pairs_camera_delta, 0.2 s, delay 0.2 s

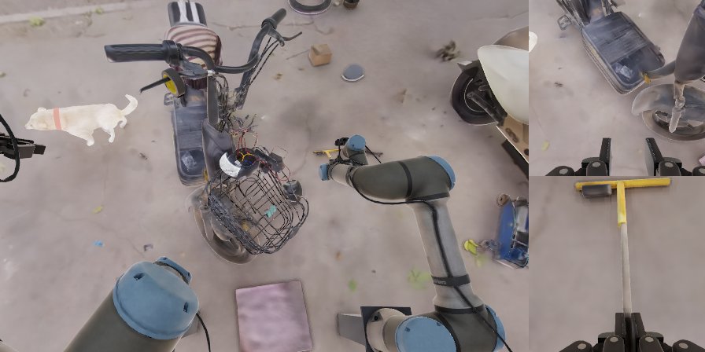R 403 -54 1466, 0 29 96, 100 -5 2, 9. L -533 -67 614, 18 1 98, 92 35 -17, 32. Camera 1467, 0 -43 -90

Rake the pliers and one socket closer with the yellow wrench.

R: position x=+1 y=+21 z=-12 rotation rx=+0.1 ry=+0.0 rz=+0.0 grip=-9 | L: position x=+0 y=+0 z=+0 rotation rx=+0.0 ry=+0.0 rz=+0.1 grip=-1
